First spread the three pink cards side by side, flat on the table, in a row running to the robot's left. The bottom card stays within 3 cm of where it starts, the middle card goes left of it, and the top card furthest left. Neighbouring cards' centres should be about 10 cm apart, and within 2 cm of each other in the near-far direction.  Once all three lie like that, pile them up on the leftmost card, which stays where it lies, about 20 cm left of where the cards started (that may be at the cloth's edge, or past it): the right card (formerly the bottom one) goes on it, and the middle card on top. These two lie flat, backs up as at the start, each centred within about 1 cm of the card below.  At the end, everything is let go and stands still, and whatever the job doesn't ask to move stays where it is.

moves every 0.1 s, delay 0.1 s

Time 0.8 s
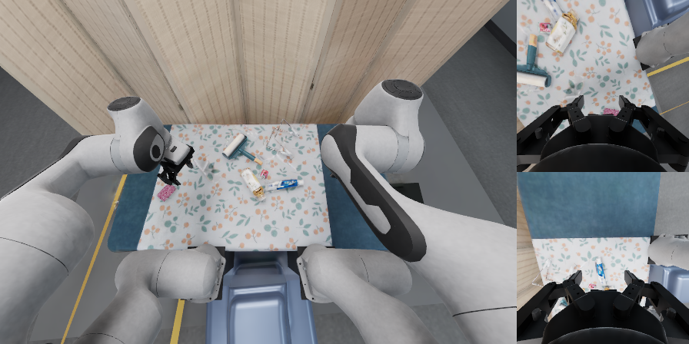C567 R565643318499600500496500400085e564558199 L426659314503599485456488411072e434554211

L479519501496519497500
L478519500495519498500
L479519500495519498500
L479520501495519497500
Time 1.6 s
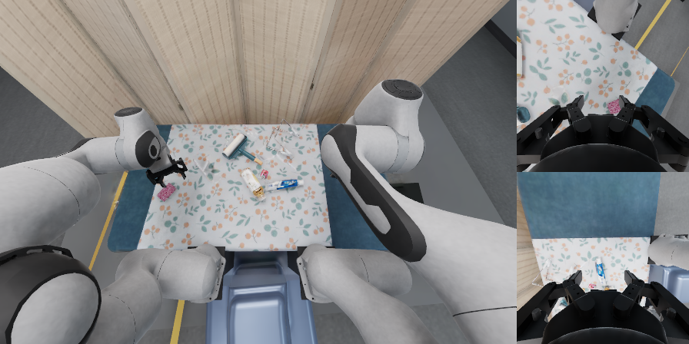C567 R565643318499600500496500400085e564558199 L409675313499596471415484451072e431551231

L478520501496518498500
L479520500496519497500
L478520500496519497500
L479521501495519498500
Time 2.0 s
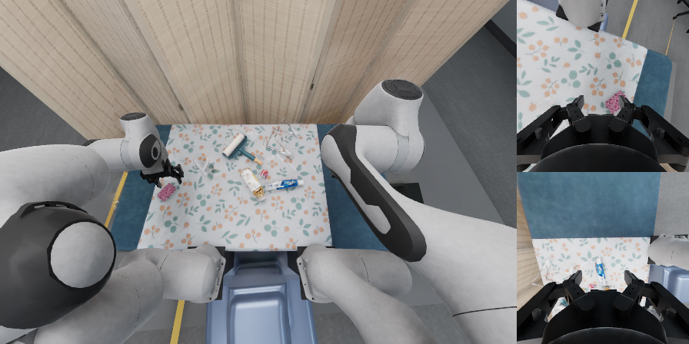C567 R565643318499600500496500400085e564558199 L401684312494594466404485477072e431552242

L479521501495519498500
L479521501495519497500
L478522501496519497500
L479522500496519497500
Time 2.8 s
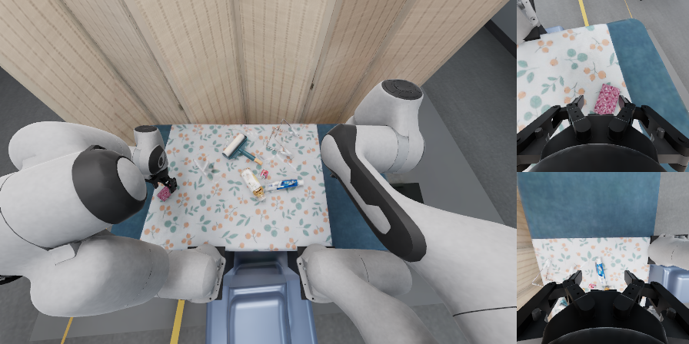C567 R565643318499600500496500400085e564558199 L386700312481590461405493530072e432556263

L492512501498509499500
L494510501498509499500
L494512501498508499500
L494511500498506499500
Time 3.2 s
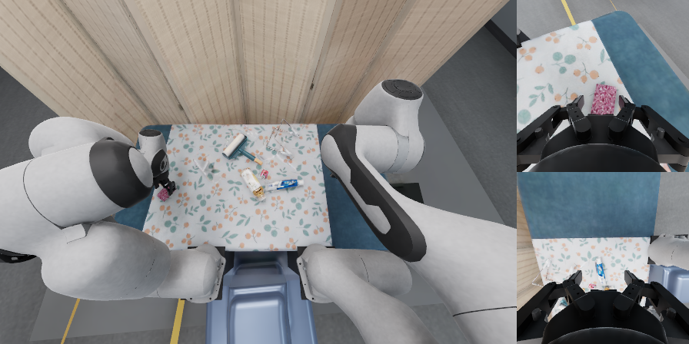C567 R565643318499600500496500400085e564558199 L382706312477589461411496545072e431559269

L493507501499505499500
L498504502500504500500
L500506501499504500500
L499507500499504500500
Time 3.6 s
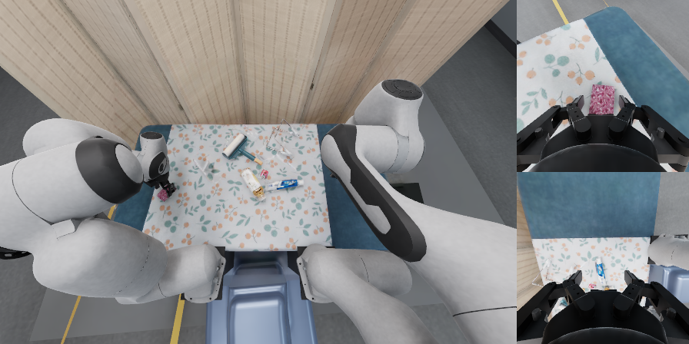C567 R565643318499600500496500400085e564558199 L380709312475589461415499552072e426560270

L499509500499505499500
L497507501499504499500
L497503501
hold
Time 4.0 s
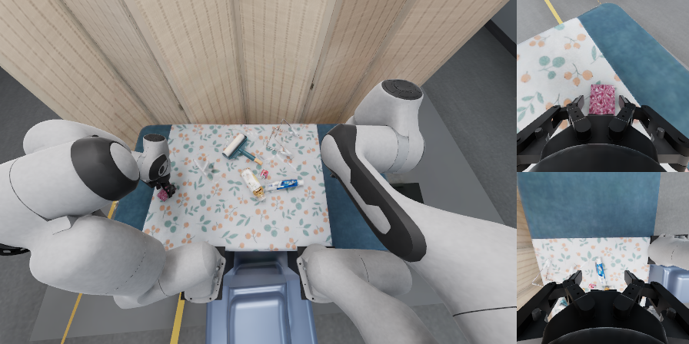C567 R565643318499600500496500400085e564558199 L380712311474588461418500557072e424561271

hold
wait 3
L500502501
L500504501501500501500
L501503501
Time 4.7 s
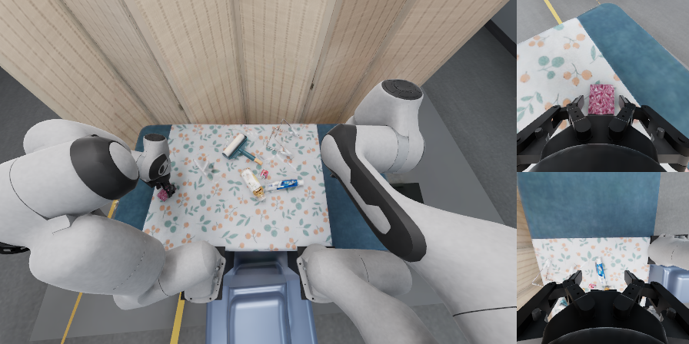C567 R565643318499600500496500400085e564558199 L380712312473588461418500557072e423562272

hold
hold
hold
hold
L500500499500500500482
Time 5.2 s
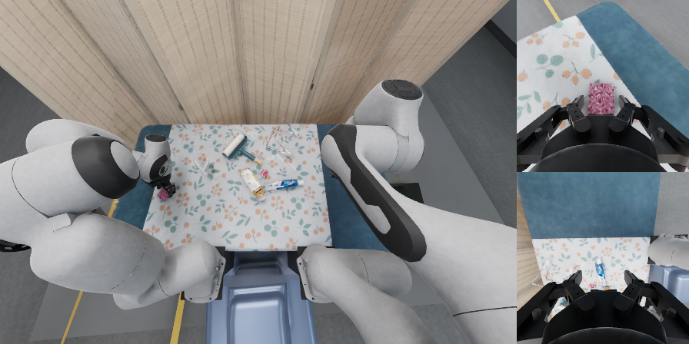C567 R565643318499600500496500400085e564558199 L380713312473588461418499557072e423562272

L500500499500500500482
L500500500500500500485
L500500501500500500494
hold
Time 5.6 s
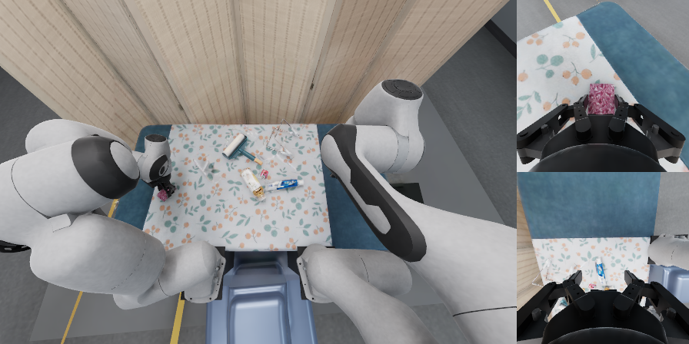C567 R565643318499600500496500400085e564558199 L380713312473588462418499557054e423562272

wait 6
L500496500
L500492500
L494485499500500500472
L489481498500500500472
L490488498500500500473
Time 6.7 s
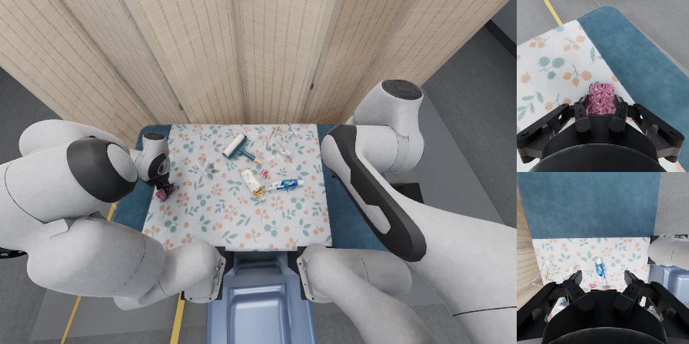C567 R565643318499600500496500400085e564558199 L379710312472588461418499557052e423561270

L495496499500500500473
L503502500500501500473
L503501501
hold
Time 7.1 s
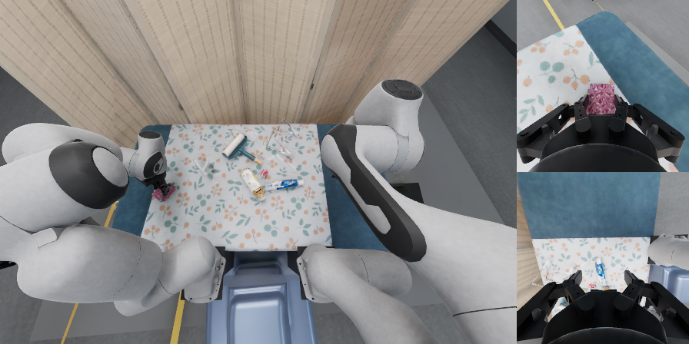C567 R565643318499600500496500400085e564558199 L377707312473588461418500557052e421560267

hold
hold
hold
hold
